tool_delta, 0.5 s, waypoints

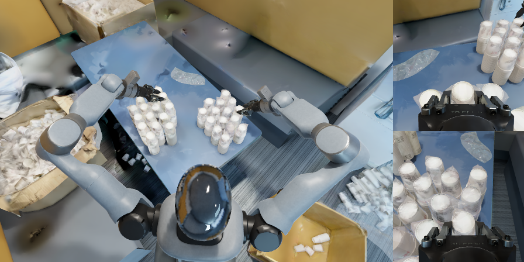R 239 1030 675, -46 80 39, 65 0 76, 40. L -163 981 723, 63 70 33, 46 0 -89, 40. Camera 1170, 1 88 47, 100 -1 0

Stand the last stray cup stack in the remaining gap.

R499500502500500500485 L489500510500500500485
